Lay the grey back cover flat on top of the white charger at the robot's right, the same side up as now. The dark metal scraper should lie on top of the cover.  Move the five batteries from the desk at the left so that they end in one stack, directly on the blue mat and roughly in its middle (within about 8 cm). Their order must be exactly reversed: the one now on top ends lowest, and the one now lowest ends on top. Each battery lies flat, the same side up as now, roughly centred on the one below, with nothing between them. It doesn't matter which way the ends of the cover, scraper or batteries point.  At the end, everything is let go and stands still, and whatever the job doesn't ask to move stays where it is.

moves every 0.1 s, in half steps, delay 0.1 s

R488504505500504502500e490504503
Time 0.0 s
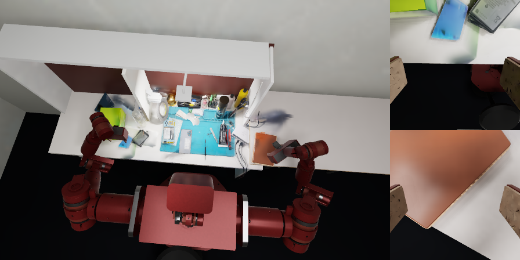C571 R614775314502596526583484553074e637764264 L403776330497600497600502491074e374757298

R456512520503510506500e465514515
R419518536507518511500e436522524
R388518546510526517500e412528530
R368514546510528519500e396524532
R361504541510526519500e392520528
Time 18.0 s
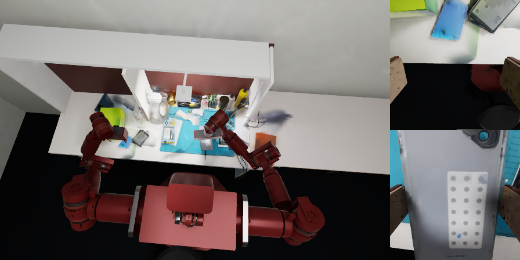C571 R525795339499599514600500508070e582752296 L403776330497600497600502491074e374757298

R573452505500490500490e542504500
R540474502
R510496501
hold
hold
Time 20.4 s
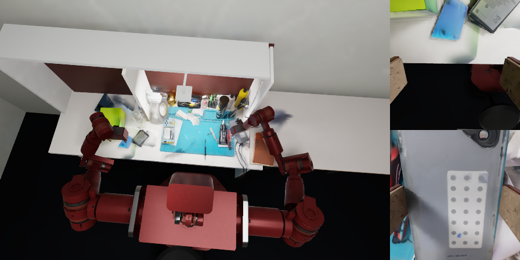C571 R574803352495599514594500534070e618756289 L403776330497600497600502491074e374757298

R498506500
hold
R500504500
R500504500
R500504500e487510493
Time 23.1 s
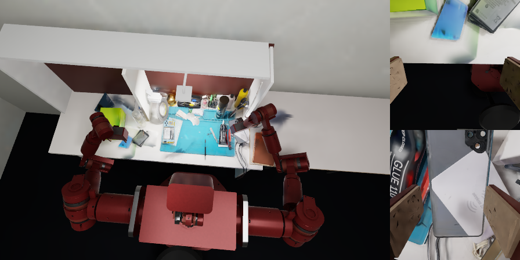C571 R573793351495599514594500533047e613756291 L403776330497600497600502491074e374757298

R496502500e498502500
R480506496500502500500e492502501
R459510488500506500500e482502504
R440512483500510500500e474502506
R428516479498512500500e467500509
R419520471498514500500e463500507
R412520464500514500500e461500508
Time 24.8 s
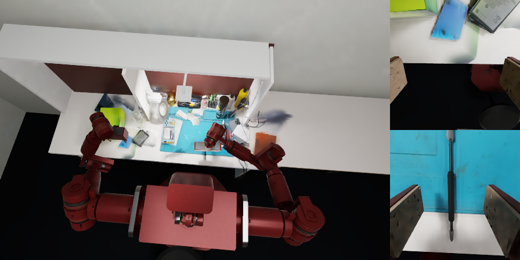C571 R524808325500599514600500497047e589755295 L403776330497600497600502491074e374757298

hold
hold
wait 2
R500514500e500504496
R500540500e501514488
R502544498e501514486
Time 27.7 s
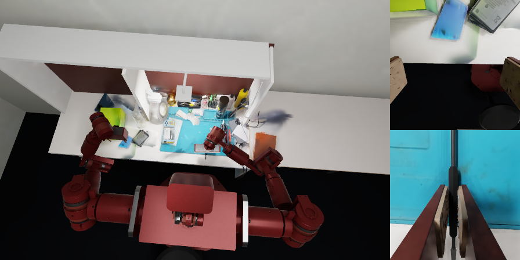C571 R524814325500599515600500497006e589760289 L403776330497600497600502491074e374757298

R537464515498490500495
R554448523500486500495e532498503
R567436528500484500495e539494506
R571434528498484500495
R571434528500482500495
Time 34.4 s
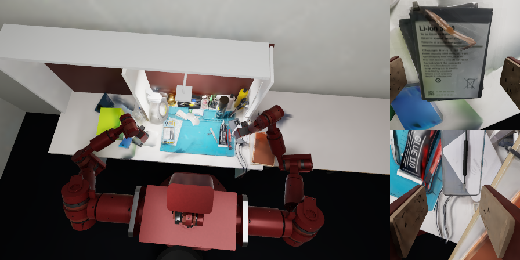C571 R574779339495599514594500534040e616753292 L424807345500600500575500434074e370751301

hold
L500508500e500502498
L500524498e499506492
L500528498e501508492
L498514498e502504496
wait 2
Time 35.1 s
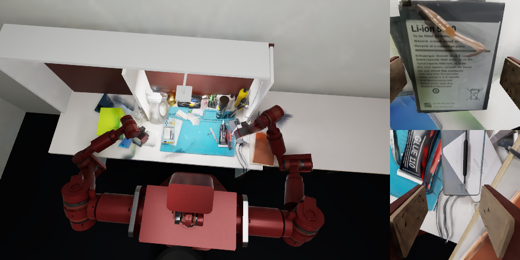C571 R574779339495599514594500534040e616753292 L424811345500600500575500434074e370752300

hold
hold
L500500500500500500476
L500500500500500500476
L500500500500500500489
L500500500500500500489
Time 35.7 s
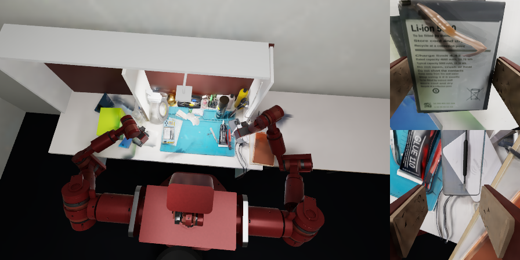C571 R574779339495599514594500534040e616753292 L424811345500600500575500434062e370752300

L500500500500500500489
L500496500
L502490500
L518480494500498500490
L533474487500494500490
L549464481500492500490
L558456479500490500490
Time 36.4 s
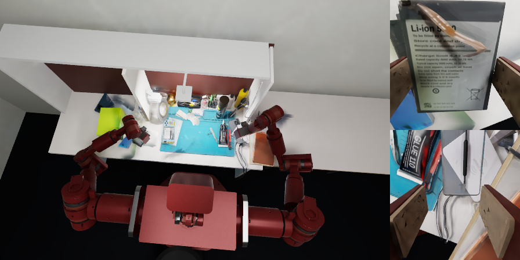C571 R574779339495599514594500534040e616753292 L428807343499600500577500437062e373752302

L564452478500490500490
L564452476500490500490
L562454476500490498490
L562454478500490498490
L537474489
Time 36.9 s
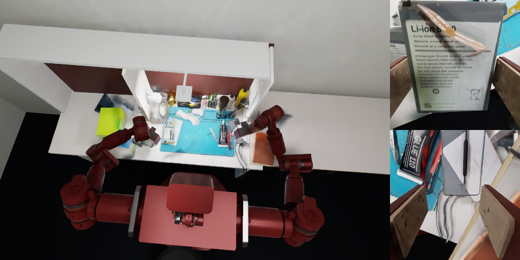C571 R574779339495599514594500534040e616753292 L444794336500600499584500446062e386751308

L510494497
hold
hold
L514502501e509496505
L550512499498504498490e528488516
L594526495495508494490e551476527
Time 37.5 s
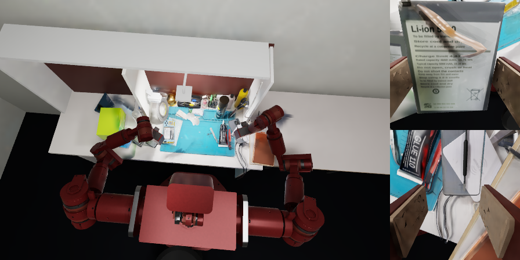C571 R574779339495599514594500534040e616753292 L450793336500600499584499446062e392750311

L626536492495508494490e570464536
L640542493498506496490e588452540
L641546499502504496490e596442535
L631546508506500497490e599438529
L614542522512496499490e598436519
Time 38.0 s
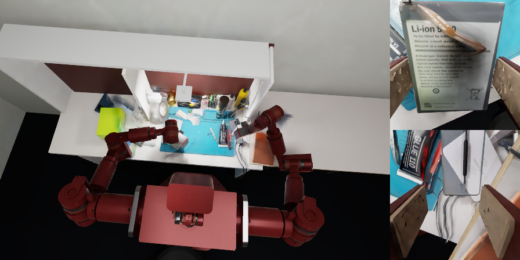C571 R574779339495599514594500534040e616753292 L485804335505600497581495442062e412739319

L596534537516494497490e589440510
L576522545516494495490e573448503
L556512543514494497490e556460499
L533504527510496497490e536476497
L511500509e512492499
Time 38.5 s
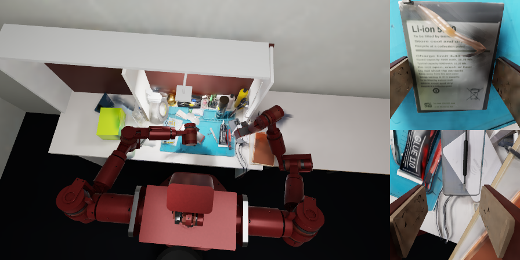C571 R574779339495599514594500534040e616753292 L507812344507599510584499446062e432726322

hold
hold
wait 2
L500502500498500502490
L500506500494500505490
L500506500494500505490
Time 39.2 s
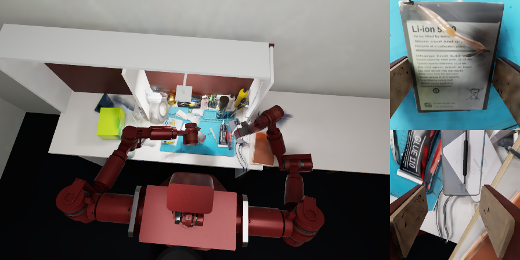C571 R574779339495599514594500534040e616753292 L507812345507599510585499447062e434725321

L502504498
L500504500496500502490
L500506498494500505490
hold
L502502498494500503490
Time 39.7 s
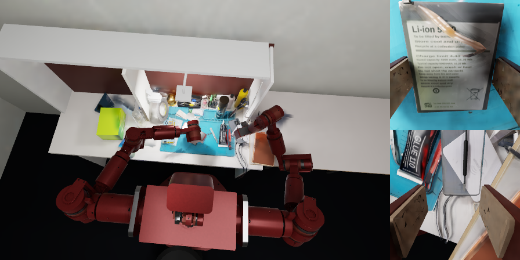C571 R574779339495599514594500534040e616753292 L507813345504600507585500447062e438725320

L500504500492500505490
L502504498492500505490
L502504496490500505490
L500504498494500503490
L502504498
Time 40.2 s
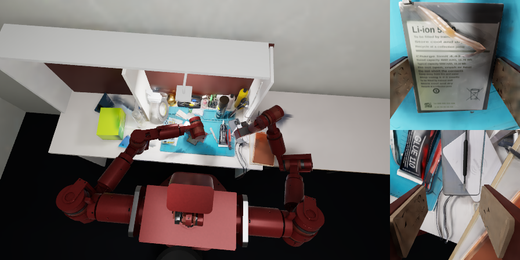C571 R574779339495599514594500534040e616753292 L507814345500600500585500447062e443725317

L502504498
L500502498500500500514
L500500498500500500513
hold
hold
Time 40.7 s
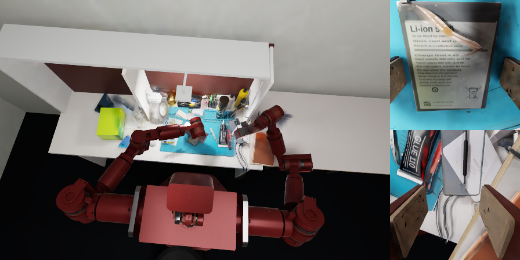C571 R574779339495599514594500534040e616753292 L507815344500600500585500447074e442725317

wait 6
L500494500
L500486500
L481476492508500495500
L460468482515500491500
L436456476513500493500
L422446465508500495500
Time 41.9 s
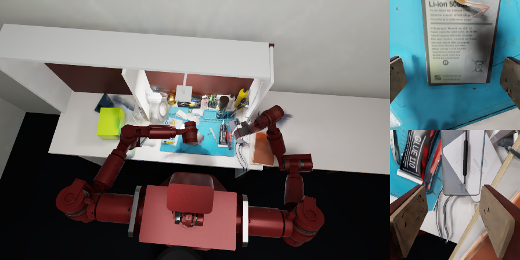C571 R574779339495599514594500534040e616753292 L500807339505600507585500447074e428722324

L418442465498502500500
L418442463491502507500
L422442461489498509500
L422444459489500507500
L456468480494500503500
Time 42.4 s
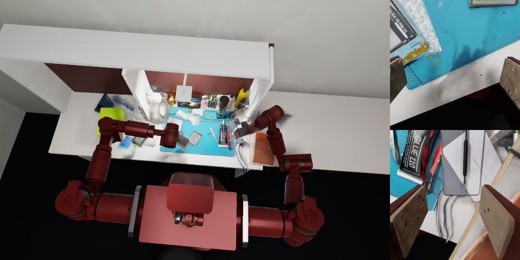C571 R574779339495599514594500534040e616753292 L480793330501600501584500446074e410717329

L490492499
hold
hold
L498502502e498508498
L493504513500506496500e481528492
L480510524499510490500e458554484
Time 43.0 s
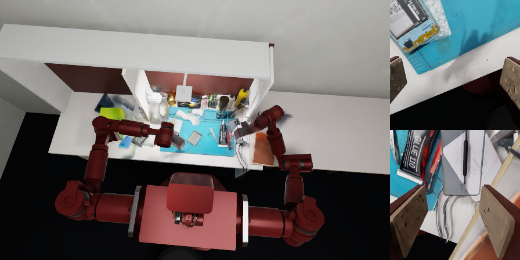C571 R574779339495599514594500534040e616753292 L476790329501600500584499446074e403718329

L459518536499508488500e437576470
L434528544499508490500e426588457
L406540547501504494500e420592441
L377550541502500500500e415588429
L354558531501500506500e418578421
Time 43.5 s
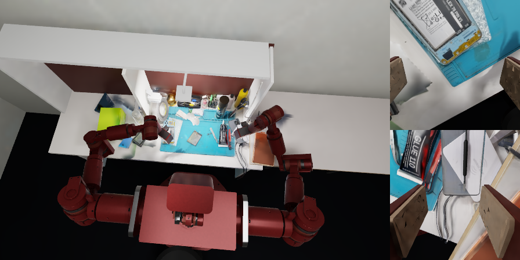C571 R574779339495599514594500534040e616753292 L459797340510600500579493439074e386737318

L347556518499500510500e424564419
L356550503497498512500e437548425
L381538495497496510500e450534440
L427522493499498506500e470518463
L474508496e489506487
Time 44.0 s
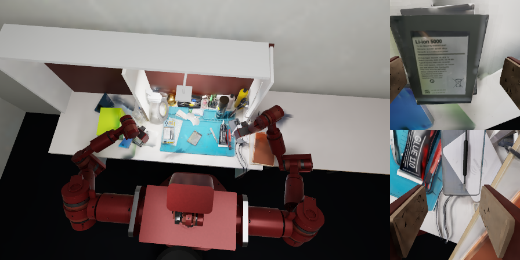C571 R574779339495599514594500534040e616753292 L423809344501600500579499439074e369751300

L496502498
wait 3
L502502498
L504502498
L502504496
L502504496
L502502496
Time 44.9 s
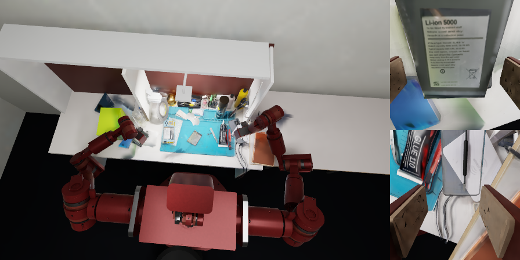C571 R574779339495599514594500534040e616753292 L421810343500600499579500439074e368752298

L502502498
L502504500
L500504500
L500504500
L500506500
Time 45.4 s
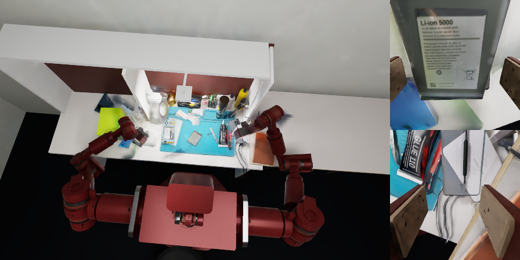C571 R574779339495599514594500534040e616753292 L421811342500600500579500439074e368752298

L500506498
L500504498
L500504500
L502504500
hold
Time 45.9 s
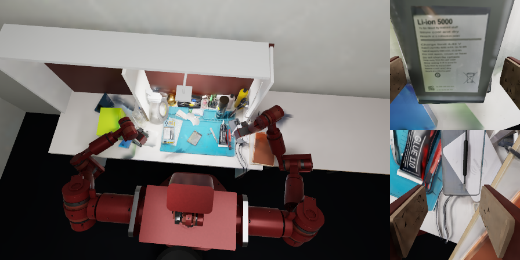C571 R574779339495599514594500534040e616753292 L421812342500600500579500439074e368753297

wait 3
L500502500
hold
L500500500500500500481
L500500500500502500481
L500500500500500500489
L500500500500500500489
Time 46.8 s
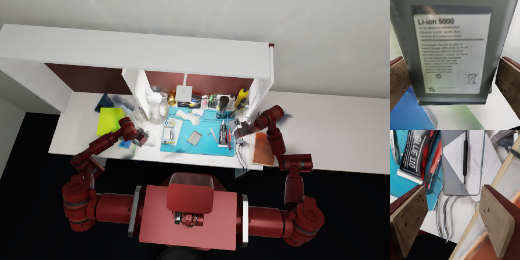C571 R574779339495599514594500534040e616753292 L421812342500600500579500439066e368753298

L500500500500500500489
L500496500
L500490500
L516482495
L531474489500496500490
L549464481500494500490
L560456476500494500490
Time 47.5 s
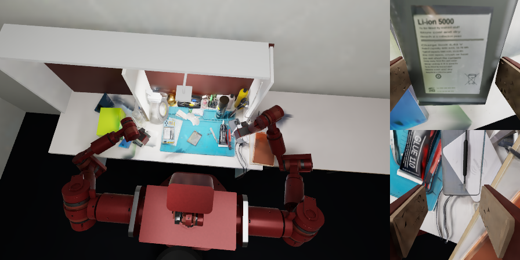C571 R574779339495599514594500534040e616753292 L426808340500600499581500441066e371753300

L564454478500496500490
L564454478500496500490
L562452478500494500490
L562452476500494500490
L535474487
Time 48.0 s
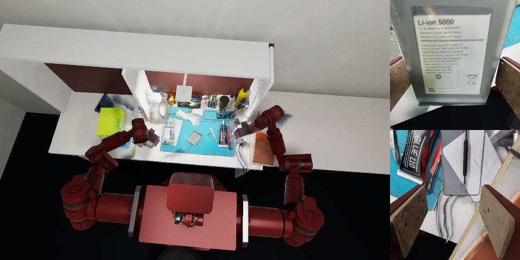C571 R574779339495599514594500534040e616753292 L445794333499600499585500447066e385753307

L510494497
hold
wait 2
L512504501e506498503
L548512502500502496490e526490516
L591522502497506494490e549478528
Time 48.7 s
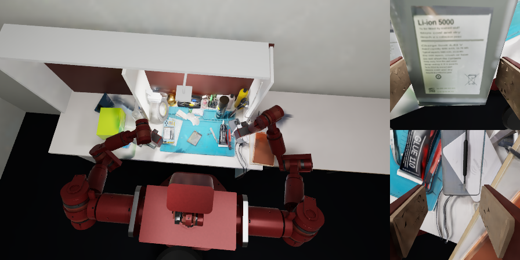C571 R574779339495599514594500534040e616753292 L449794333500600499584499447066e391751309

L623532501495508494490e572468538
L639536501497506494490e588456540
L641538505502502496490e596448537
L634540514508500497490e601442531
L621536525512498497490e599440523
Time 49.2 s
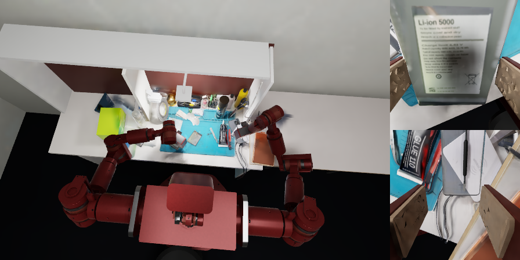C571 R574779339495599514594500534040e616753292 L483804334505600498582495444066e411741318

L602528535514496497490e590442514
L580518541516494497490e577450507
L560510539514496497490e558460501
L534504525510498499490e536476499
L513500509e514492499
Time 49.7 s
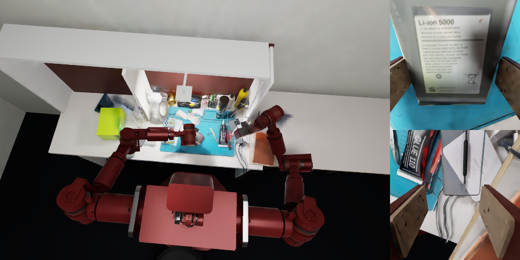C571 R574779339495599514594500534040e616753292 L505810343507599510584499446066e430729321

hold
hold
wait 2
L500506500492500505490
L500512498485500507490
L500510498485500509490
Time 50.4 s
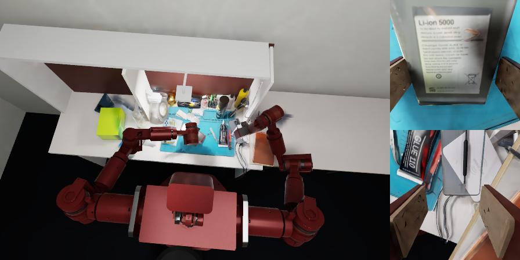C571 R574779339495599514594500534040e616753292 L506812344505600508585500447066e434728320

L500510498485500509490
L502506498492498505490
L502504498
L500504498500500500514
L500502500500500500508
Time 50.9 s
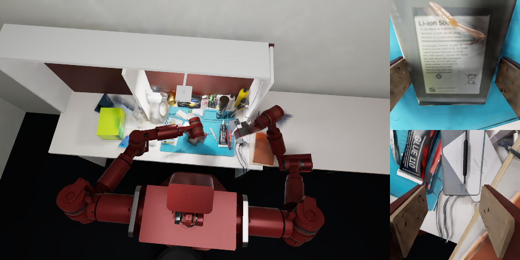C571 R574779339495599514594500534040e616753292 L506813344500600500585500447069e441727317

hold
hold
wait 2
L500492500
L500486500
L481476490508500495500
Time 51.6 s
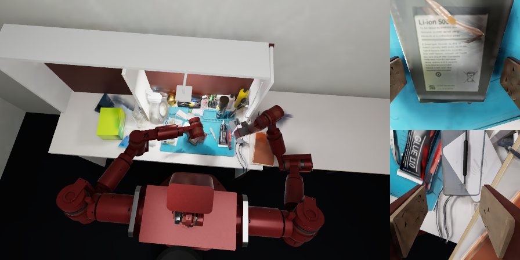C571 R574779339495599514594500534040e616753292 L506812343500600500585500447074e437726319

L462468481515500491500e404484545
L436458478511502493500e394480544
L423448469508502495500
L423444467500500500500
L422444465491500507500
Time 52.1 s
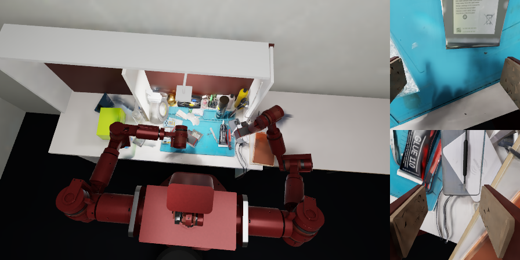C571 R574779339495599514594500534040e616753292 L493801336505600508585500447074e418723326

L422444465489500507500
L422446465489500507500
L456470482494500505500
L492494497
hold
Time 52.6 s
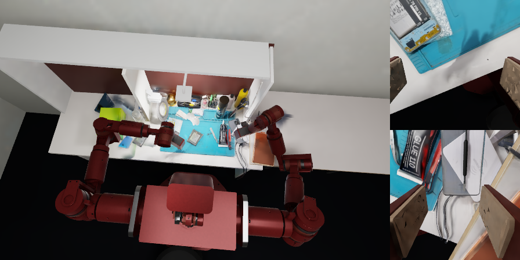C571 R574779339495599514594500534040e616753292 L476789329500600500585500447074e404719329

hold
L496502504500500498500e492510497
L488506519499504494500e471536489
L469516537499506488500e447568475
L438532552499504488500e426592457
L401550557499500494500e414602438
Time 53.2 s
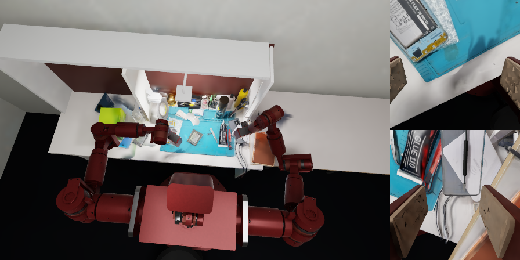C571 R574779339495599514594500534040e616753292 L472792334507600500582495443074e397728324

L364564551e410600422
L339570537501496506500e410588412
L333568517499494512500e422570413
L357554501497494512500e441548427
L409532494497496508500e466526455
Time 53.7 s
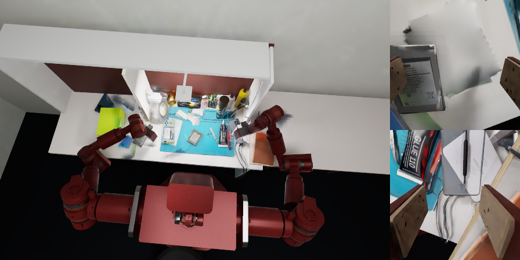C571 R574779339495599514594500534040e616753292 L433808345503600501583498444074e376750305

L465514495e486508483
L496504498
hold
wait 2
L500506500e500502498
L498516500e499504494
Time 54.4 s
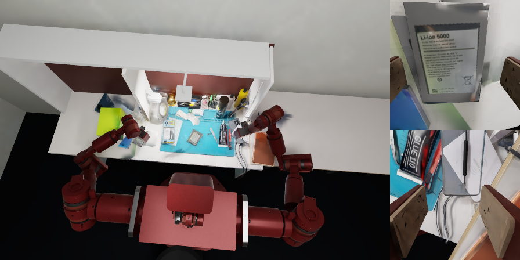C571 R574779339495599514594500534040e616753292 L425811345500600499584500446074e371753300

L496518500500498500500e497504492
L498508500e498502496
L498502500
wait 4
L498502502
L496502502
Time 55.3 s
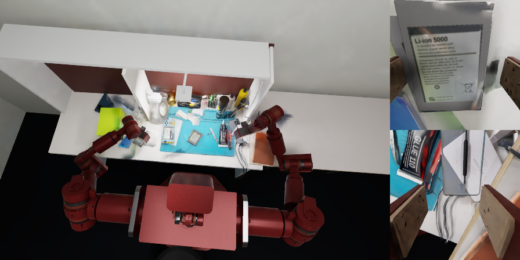C571 R574779339495599514594500534040e616753292 L425813345500600499584499446074e371753299

L496500502
hold
hold
hold
hold
L500500500500500500471
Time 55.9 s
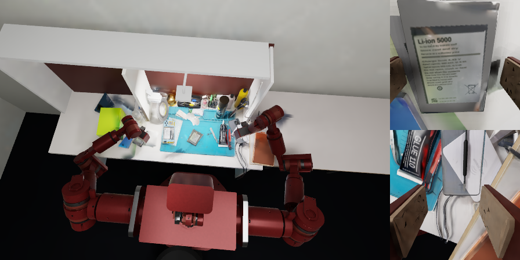C571 R574779339495599514594500534040e616753292 L424814345500600499584499446074e371753299

L500500500500500500471
L500500500500500500490
L500500500500500500490
L500500500500500500490
L500496500
L500490500
L515482493
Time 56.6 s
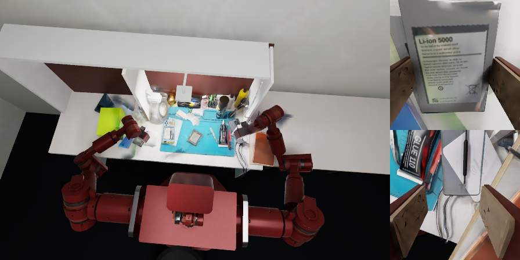C571 R574779339495599514594500534040e616753292 L424813345500600499584499446056e372753300

L533474487
L549464481
L558456479
L562454478
L564454476
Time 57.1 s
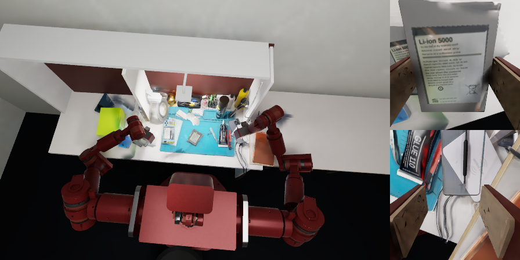C571 R574779339495599514594500534040e616753292 L435804341500600499585500447056e378753304

L564452476
L562452478500500500490
L535474487
L510494497
hold
